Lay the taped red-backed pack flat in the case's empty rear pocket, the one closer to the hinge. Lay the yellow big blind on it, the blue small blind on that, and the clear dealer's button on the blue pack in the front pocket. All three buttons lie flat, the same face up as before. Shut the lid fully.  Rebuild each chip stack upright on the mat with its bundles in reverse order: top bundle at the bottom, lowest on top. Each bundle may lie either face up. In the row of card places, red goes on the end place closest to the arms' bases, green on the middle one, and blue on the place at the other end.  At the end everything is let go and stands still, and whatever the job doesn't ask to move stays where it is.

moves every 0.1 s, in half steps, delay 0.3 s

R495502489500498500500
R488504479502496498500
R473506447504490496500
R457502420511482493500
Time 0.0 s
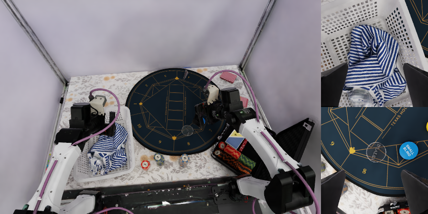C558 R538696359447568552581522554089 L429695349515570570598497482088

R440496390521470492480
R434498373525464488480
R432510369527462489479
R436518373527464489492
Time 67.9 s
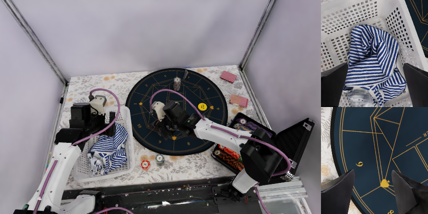C558 R494713353446574541559499581060 L429695349515570570598497482088

R488530416496480496500
R498534456498490498500
R501520486
R500508498
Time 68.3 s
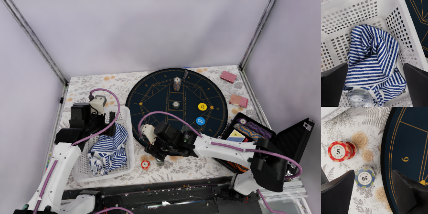C558 R485714325438575523533499594060 L429695349515570570598497482088

hold
hold
R502502496
R504502496
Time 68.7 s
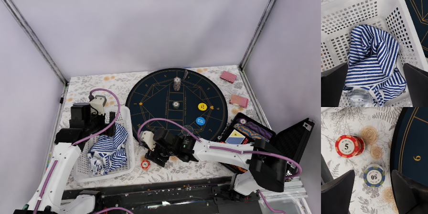C558 R485717322438575521531499595060 L429695349515570570598497482088

R504502496
hold
hold
hold
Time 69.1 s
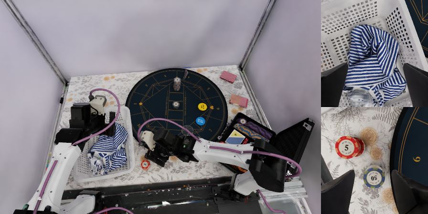C558 R484717322437575521531499595060 L429695349515570570598497482088

hold
R506506499
R512516499
R514536499
R508548501
R502540504
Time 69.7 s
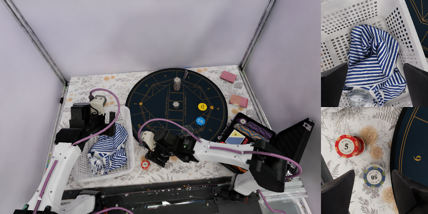C558 R485718322438575521531499595060 L429695349515570570598497482088

R493530507
R489520511
R491516509
R495516508
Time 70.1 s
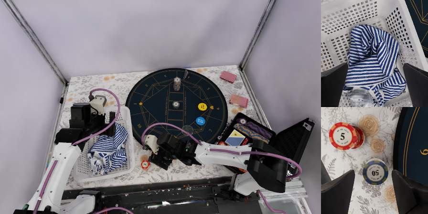C558 R488724321438576521531499595060 L429695349515570570598497482088

R499514506
R500516504
R502516504
R502516504
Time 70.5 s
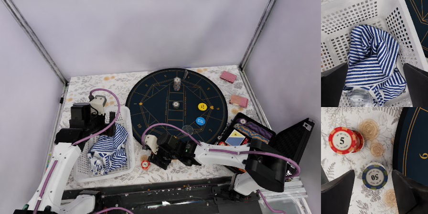C558 R487724321436574522531499595060 L429695349515570570598497482088

R502510502
hold
hold
hold
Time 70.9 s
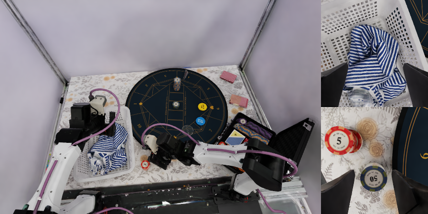C558 R487726322437575522531499595060 L429695349515570570598497482088

R500500498500498500466
R500500498500498500466
R500500498500498500475
R500500498500498500487
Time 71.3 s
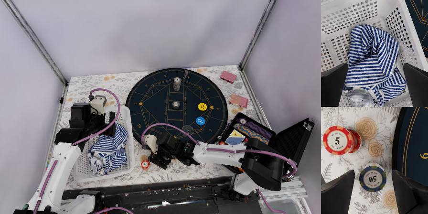C558 R487726322437575522532499595055 L429695349515570570598497482088

R500500498500498500487
R500500498500500500487
R500484500
R500470500
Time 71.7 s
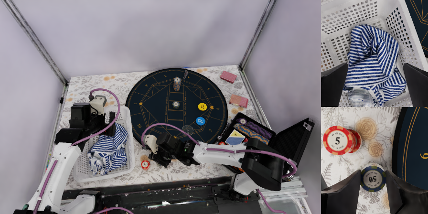C558 R487726322437575521531499595040 L429695349515570570598497482088

R512452539500508500490
R525434579500516500490
R535426634502530502490
R539424664506540505490
R542438675506546505490
R544458673502550502490
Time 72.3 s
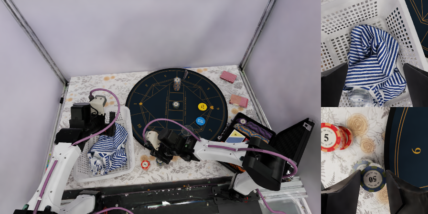C558 R490725325440577521534500594040 L429695349515570570598497482088

R546474671500554500490
R548474675500558500490
R549472681502560502490
R551470686504562502490
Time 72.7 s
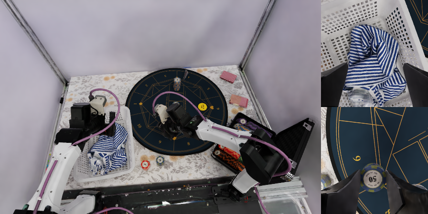C558 R498717355447575539558499581040 L429695349515570570598497482088

R553480682504558502490
R554488676504554502490
R542514631502540502490
R530534587502530500490
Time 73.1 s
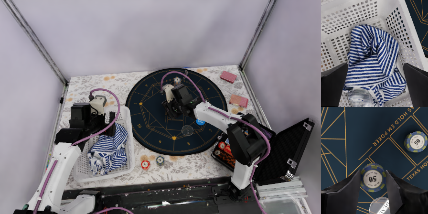C558 R506717383459576551578500563040 L429695349515570570598497482088

R514532542502518500490
R499516528506512503490
R492494523510508505490
R492494517508508503490
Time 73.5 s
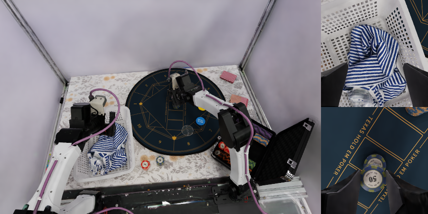C558 R514724401470577556588500548040 L429695349515570570598497482088

R495494514506508503490
R497494510504508502490
R497494510504508500490
R497494508504508500490
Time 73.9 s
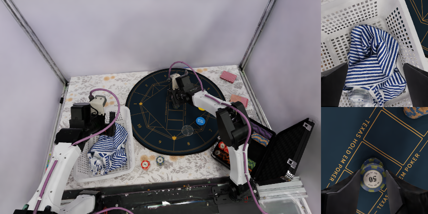C558 R514725403469576557588500548040 L429695349515570570598497482088

R499496508504508500490
R497496506
R496496504
R496498502
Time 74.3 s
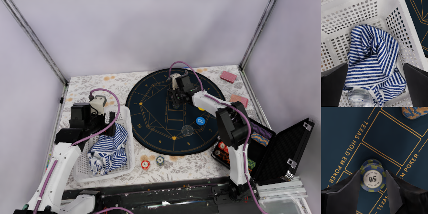C558 R514725403470575559589499546040 L429695349515570570598497482088

hold
hold
hold
R500496502
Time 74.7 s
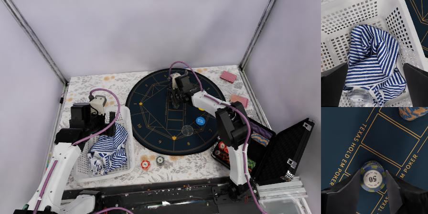C558 R514725404472575560590499544040 L429695349515570570598497482088

R500496502
R500496502
R500496502
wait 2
R500496502500498500521
R500496502500498500521
R500496502500498500519
R498494502
R498480500
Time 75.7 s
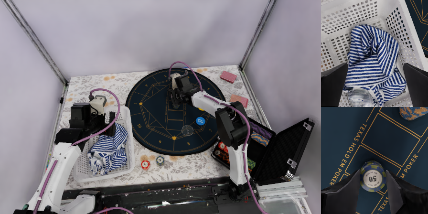C558 R514725404472575560590499544050 L429695349515570570598497482088

R500466498
R502448496
R505436490
R494442453496494498500
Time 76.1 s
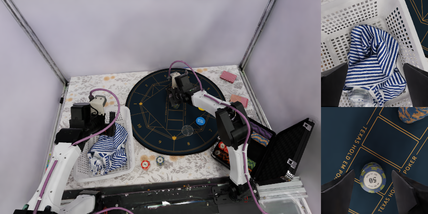C558 R513723405471574561590499544060 L429695349515570570598497482088

R486454416496488498500
R473470367496478498500
R460482331496470498500
R453492319496462498500
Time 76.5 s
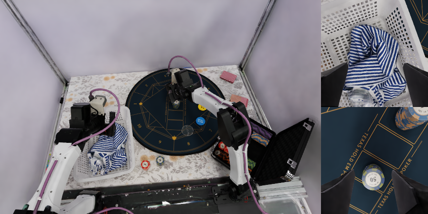C558 R513718406471574561590499544060 L429695349515570570598497482088

R451494323500456500500
R450498330502452502500
R452502331502450502500
R450506330502450502500
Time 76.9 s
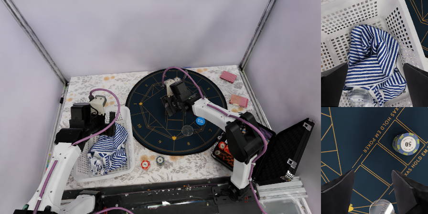C558 R507715384465576555584499554060 L429695349515570570598497482088

R450510328502450502500
R454516331502454502500
R458522333500458502500
R466530356500468500500
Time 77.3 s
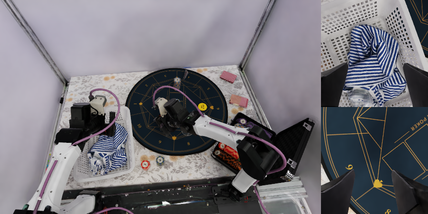C558 R498715359453576545568499573060 L429695349515570570598497482088

R475536381500478500500
R491540429500492500500
R505540466
R511528493500506502500
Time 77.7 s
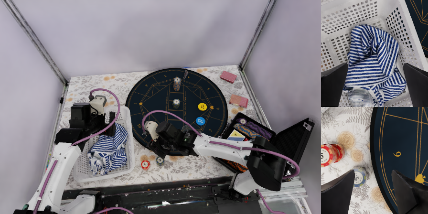C558 R487718330441575530545499589060 L429695349515570570598497482088

R512520503500508502500
R512516499
R516518500
R518520498498504496500
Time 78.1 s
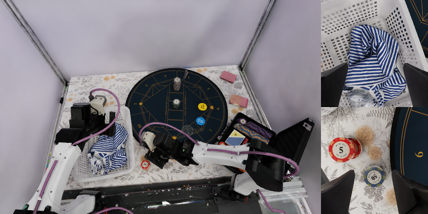C558 R485721323439574528541499591060 L429695349515570570598497482088

R520522496499504494500
R518516498498504496500
R510508499
R504500500
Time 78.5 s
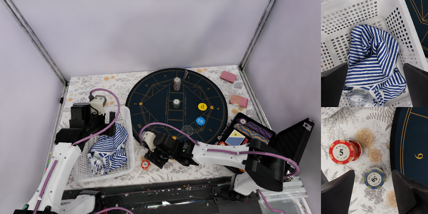C558 R485722323439574529541499591060 L429695349515570570598497482088

R500496502
R500494502
R500494502
R500494502
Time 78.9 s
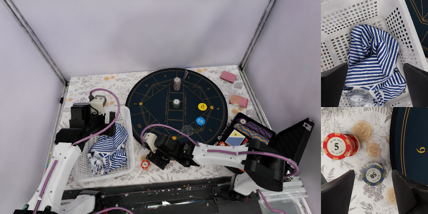C558 R487724322441575529543499590060 L429695349515570570598497482088

R500496500
hold
hold
hold
hold
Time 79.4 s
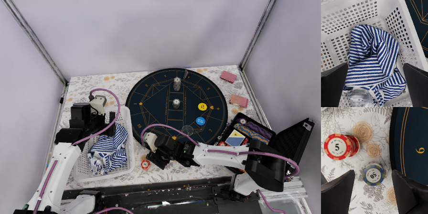C558 R487723322440575529543499590060 L429695349515570570598497482088

R504510498
R506520497
R506536497
R502548498
R498544502
R494540503
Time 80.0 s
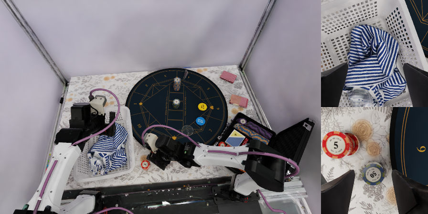C558 R488725322441575529543499590060 L429695349515570570598497482088

R494528503
R494516503
R496514502
R500516500
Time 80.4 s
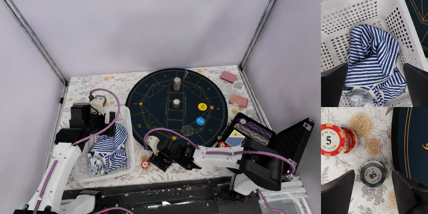C558 R488730322440574529543499590060 L429695349515570570598497482088

R502516500
R502518498497500494500
R502516498497500494500
R502510498
